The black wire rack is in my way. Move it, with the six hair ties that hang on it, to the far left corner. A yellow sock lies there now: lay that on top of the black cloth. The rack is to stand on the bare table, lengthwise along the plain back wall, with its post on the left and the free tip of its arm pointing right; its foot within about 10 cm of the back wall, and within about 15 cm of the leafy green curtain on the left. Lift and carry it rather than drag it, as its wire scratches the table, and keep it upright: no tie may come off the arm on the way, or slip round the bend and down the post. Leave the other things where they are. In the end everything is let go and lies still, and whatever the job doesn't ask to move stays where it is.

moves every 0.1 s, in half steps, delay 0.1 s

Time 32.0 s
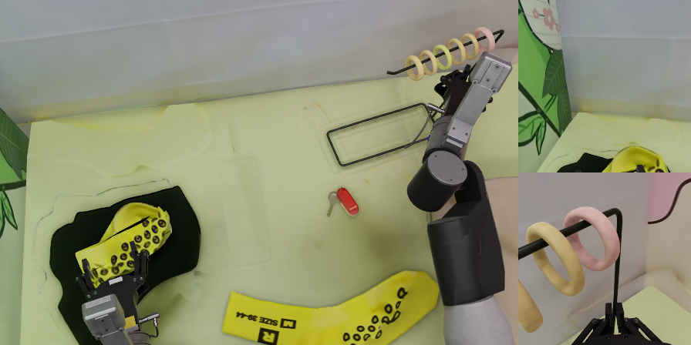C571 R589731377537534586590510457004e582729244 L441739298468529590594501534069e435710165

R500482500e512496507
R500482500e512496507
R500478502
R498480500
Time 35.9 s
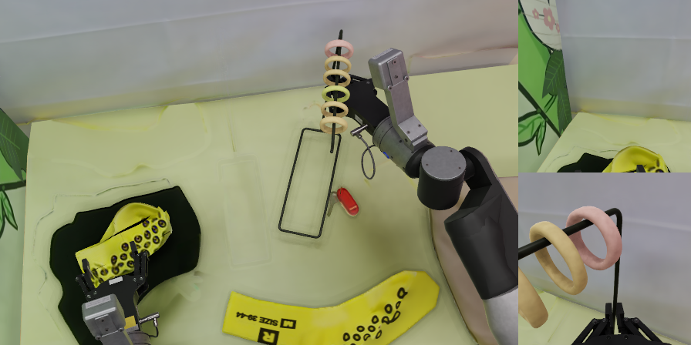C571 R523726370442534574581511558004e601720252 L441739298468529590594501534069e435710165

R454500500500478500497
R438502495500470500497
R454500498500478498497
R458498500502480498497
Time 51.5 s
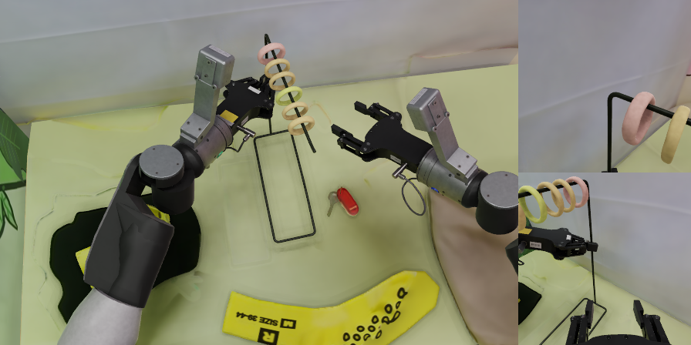C571 R533724350428533561567510573050e620712240 L505723368554534576583487446004e439718244

L498494502
L500494502
L500494502
L500494502
L500496502
hold
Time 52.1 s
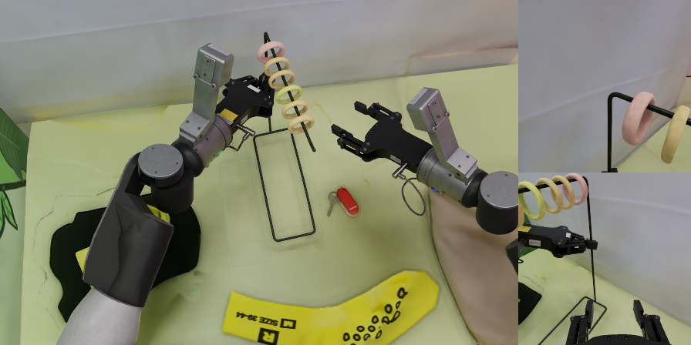C571 R533724350428533561567510573050e620712240 L505723368554534577584487447004e439717244

hold
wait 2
L488500499500494500497
L476500497498488500497
L460502492498482498497
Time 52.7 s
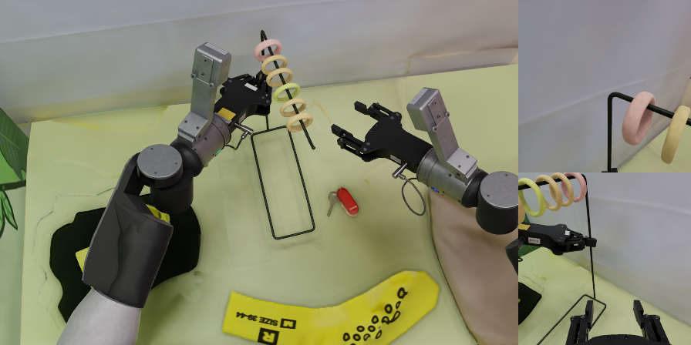C571 R533724350428533561567510573050e620712240 L502722368550535579586487451004e439718242

L446502491500476498497
L435504488500470500497
L433504488500468500497
L454504490500478500497
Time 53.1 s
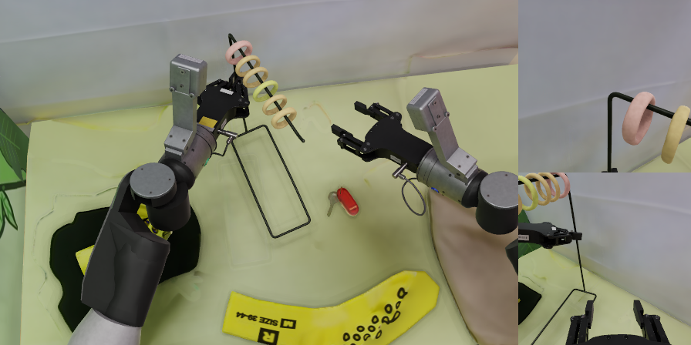C571 R533724350428533561567510573050e620712240 L488722367533534588595487470004e440722236

L453504489498478500497
L436502491500472500497
L452502491500478498497
L452504491500478498497
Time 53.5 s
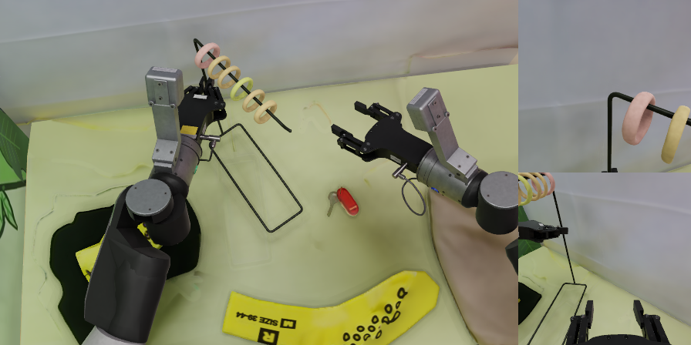C571 R533724350428533561567510573050e620712240 L477723365517534592598487486004e443725232

L438502491500472500497
L448502491500476500497
L450502491500478500497
L436502491500472500496
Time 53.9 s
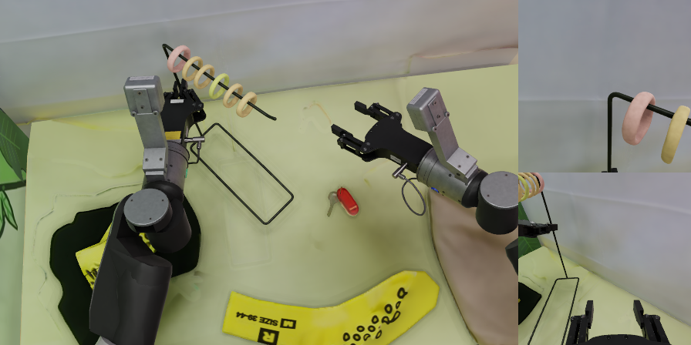C571 R533724350428533561567510573050e620712240 L466723364500535594599488505004e447727229

L446502493500476500497
L448500491500478498497
L434500490500472500497
L442502491500476500497
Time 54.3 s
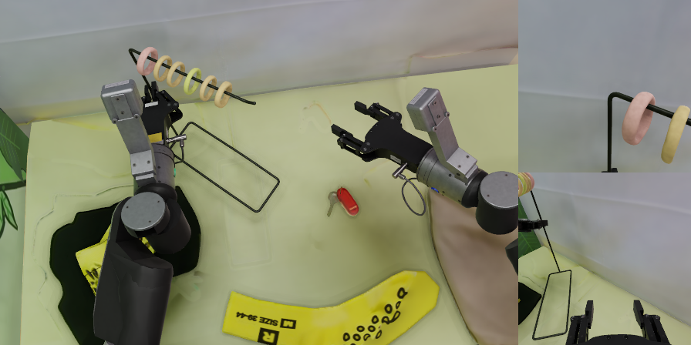C571 R533724350428533561567510573050e620712240 L452722362481534592596488524004e450728228

L446504493500478498497
L432504490500472500497
L438504491500474500497
L440502493500476500497
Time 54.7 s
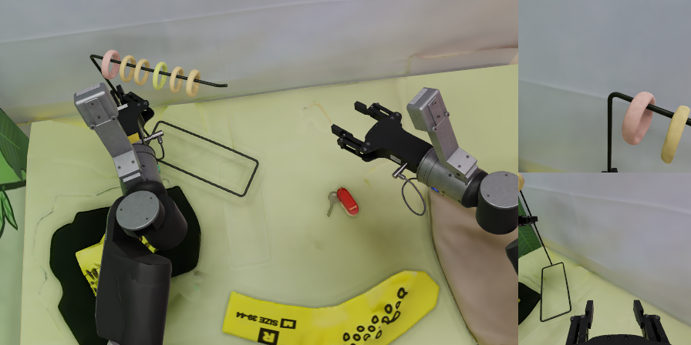C571 R533724350428533561567510573050e620712240 L440723360465534587590487541004e453728229

L432500492500474500497e495494514
L436500493500476500497e491494516
L434498492500476502497
L430500492500474500497
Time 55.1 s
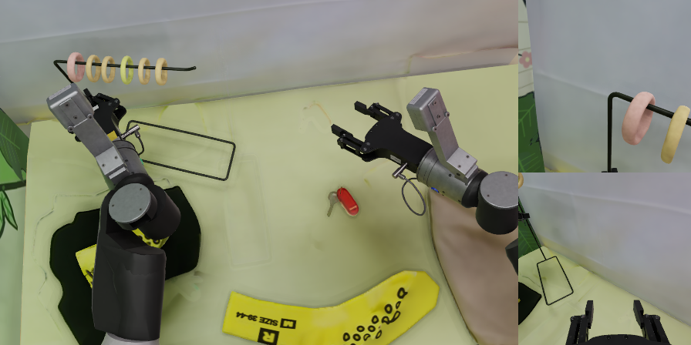C571 R533724350428533561567510573050e620712240 L426723358450535579581487557004e453727232

L432500492500476500497
L432500492500476500497
L430502490500474500497e485488525
L436502493500476500496e483486525
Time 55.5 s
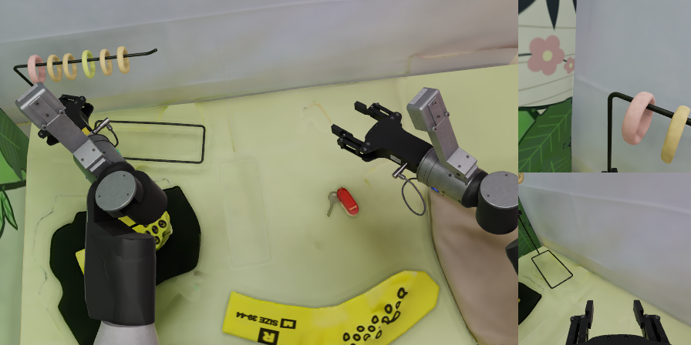C571 R533724350428533561567510573050e620712240 L412723356436535568569486571004e453726235

L462500498498486502496
L478512499500492502496
L480524497500492502497
L480530497498492500497
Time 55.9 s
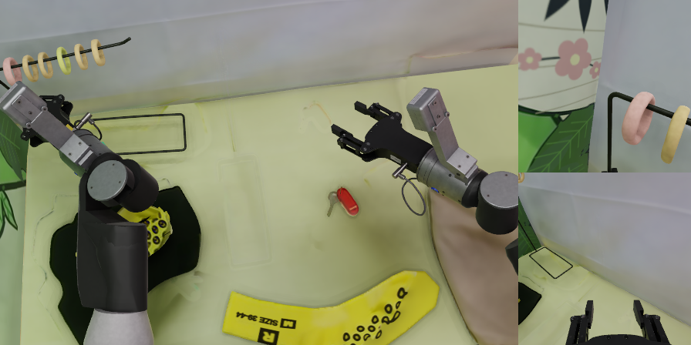C571 R533724350428533561567510573050e620712240 L406725355430535563563487577004e452725238

L482526497
L486516499500496502497e486496501
L490512499e486496501
L496510500
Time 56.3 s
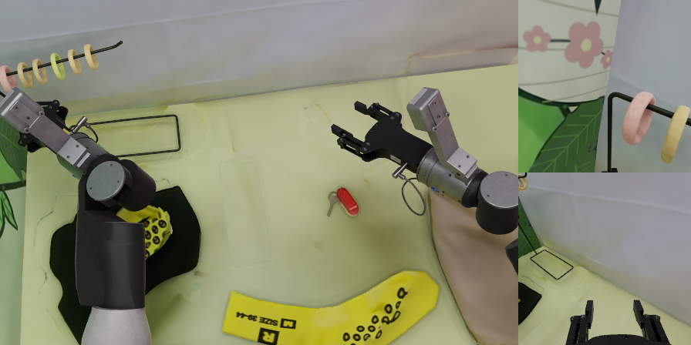C571 R533724350428533561567510573050e620712240 L403730355428535560560488579004e451724238

L500512500
L500516500
L500518500
L500514500
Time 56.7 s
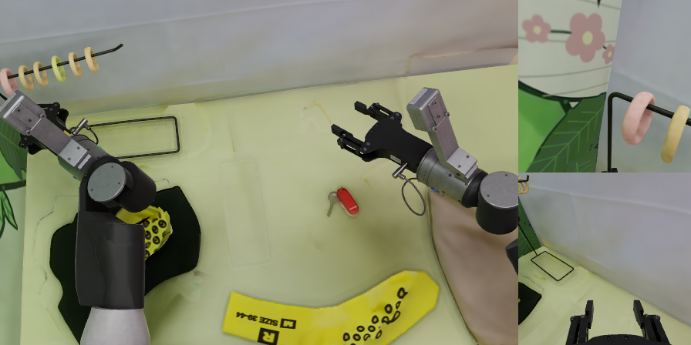C571 R533724350428533561567510573050e620712240 L402732355428535560560487579004e450724238

L500508500
L500504500
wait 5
L500506500
L500512500
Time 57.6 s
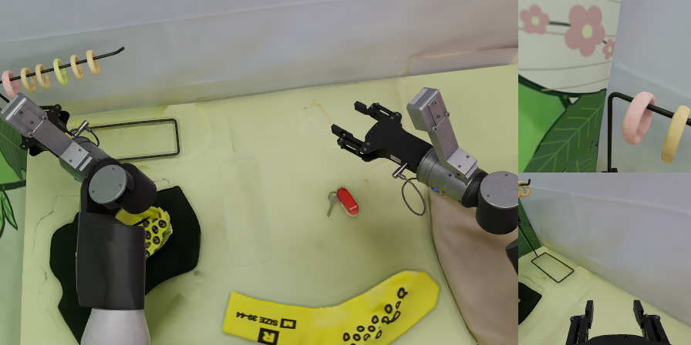C571 R533724350428533561567510573050e620712240 L402733355428535560560488579004e450725237

L500516500
L500514500
L502514500
L502516500
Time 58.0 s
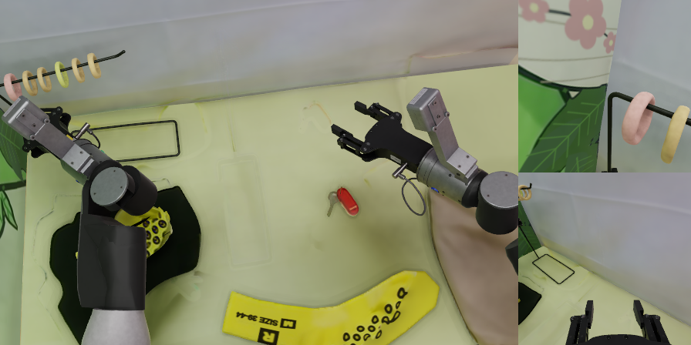C571 R533724350428533561567510573050e620712240 L402735355428534560560488579004e450725237

L502512498
L500500500500500500496
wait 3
L500502500500500500522
L500502500500500500521
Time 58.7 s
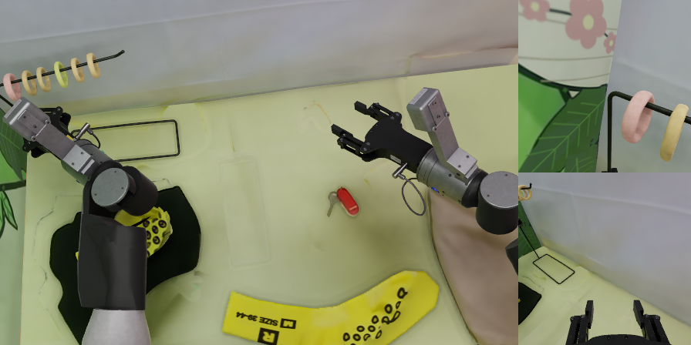C571 R533724350428533561567510573050e620712240 L402735355428533561560487579007e450725237

L500502500500500500517
hold
hold
hold
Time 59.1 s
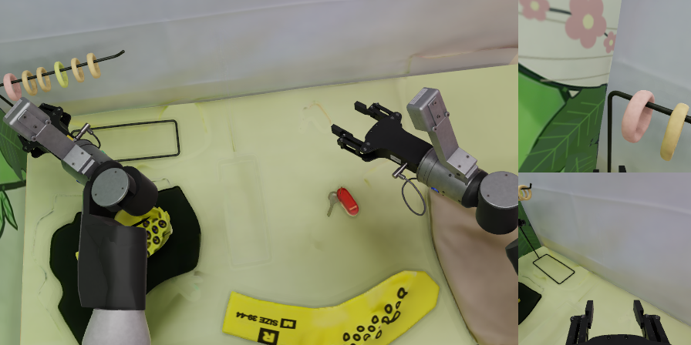C571 R533724350428533561567510573050e620712240 L402736355428533561560487579024e451725236

hold
L511494491500502500506
L521490483500502500506
L538482468500504500516
L546480462500504500514
L538484470500504500509
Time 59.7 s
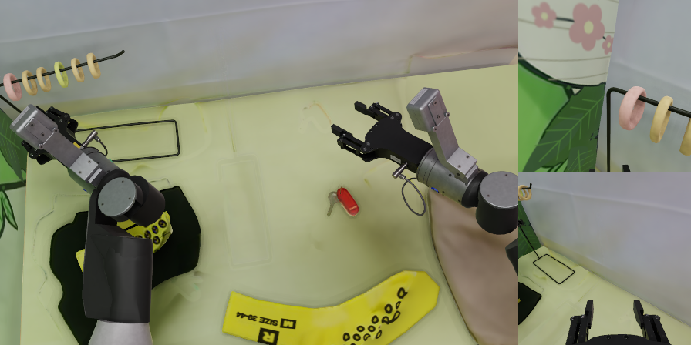C571 R533724350428533561567510573050e620712240 L408733350429533562562488577040e451727232

L529486478500504500514
L525486477500502500513
L525488479500502498508
L521490483
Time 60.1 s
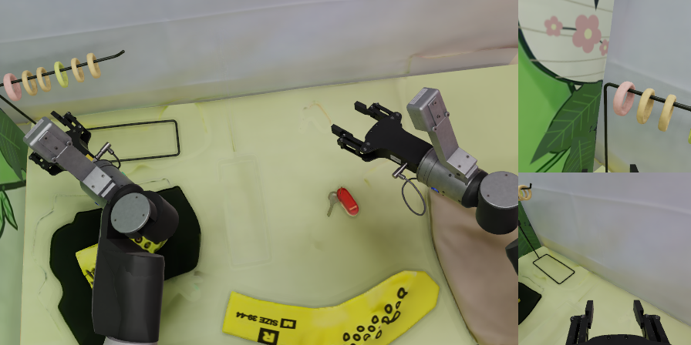C571 R533724350428533561567510573050e620712240 L414730346431534564564488576054e453728228

L517492487
L513494491
L511494491500502500505
L511494491500502502505
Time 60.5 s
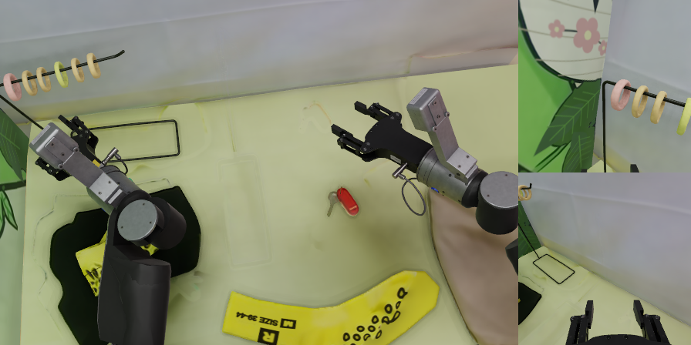C571 R533724350428533561567510573050e620712240 L417729344431534564564487575056e454729226

L511494491
L511494491
L506494492
L502498496
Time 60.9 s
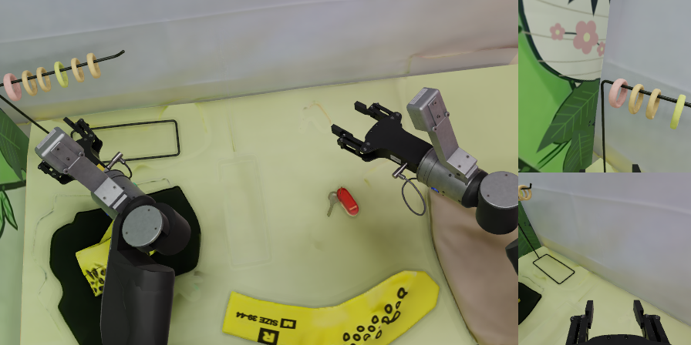C571 R533724350428533561567510573050e620712240 L419728342432533565565488575058e454730225

hold
hold
hold
hold
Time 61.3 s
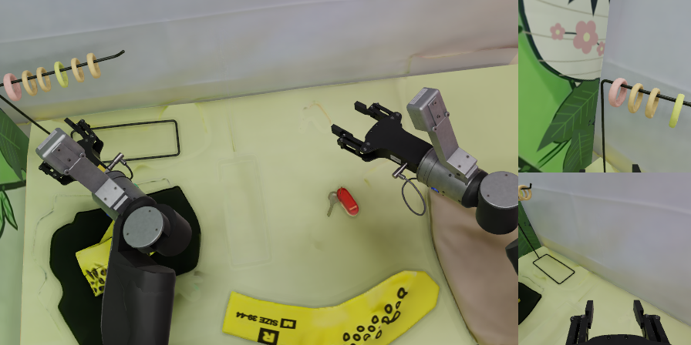C571 R533724350428533561567510573050e620712240 L419728342432533565565488575058e454730224

hold
hold
hold
hold
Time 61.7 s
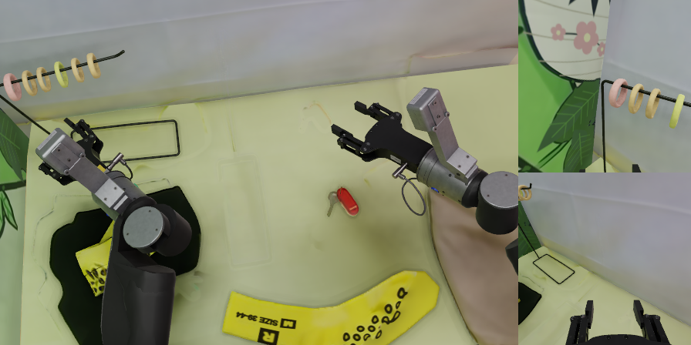C571 R533724350428533561567510573050e620712240 L419728342431533565565488575058e454730224

hold
hold
hold
hold
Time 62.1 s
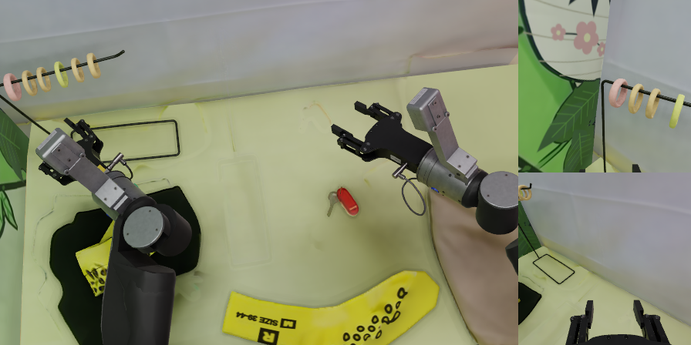C571 R533724350428533561567510573050e620712240 L419728342431533565565488575058e454730224

done
